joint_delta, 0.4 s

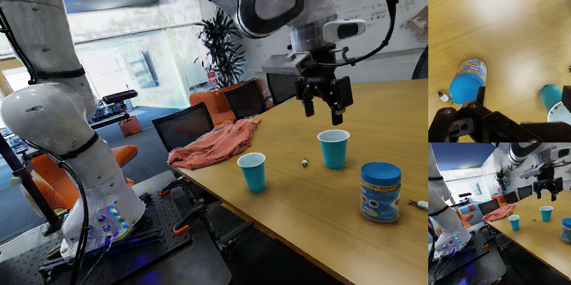R joints -14 14 -10 -121 6 139 -19, 532 -239 257, 5 1 -100, 19 98 2, 87. Camera 130 -580 459, 31 88 -37, 87 -41 -26

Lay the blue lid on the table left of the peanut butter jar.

R459608501616521476448500
